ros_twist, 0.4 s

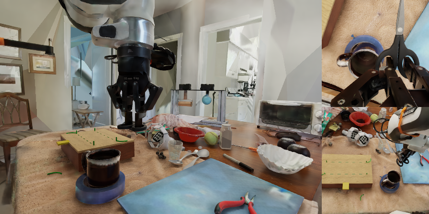R 378 -80 161, 1 0 -100, 42 -91 0, 19. Camera 166 -401 233, 68 73 -9, 74 -68 3

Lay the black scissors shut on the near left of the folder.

twist: {linear: {x: -0.013, y: -0.112, z: -0.025}, angular: {x: 0.01, y: 0.02, z: -0.34}}
gripper: {position: 0.009}
